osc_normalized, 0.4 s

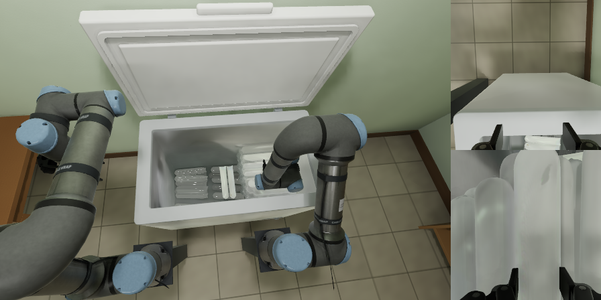R 356 -370 466, -12 10 -99, 99 0 -12, 44. L 351 409 910, 0 0 -100, 100 0 0, 64. Camera 78 1 1688, 38 -9 -92, -11 -99 5

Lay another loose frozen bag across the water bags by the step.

[0.001, -0.001, 0.152, 0.000, 0.000, 0.000, 0.93, 0.000, 0.000, 0.000, 0.000, 0.000, 0.000, -0.46]
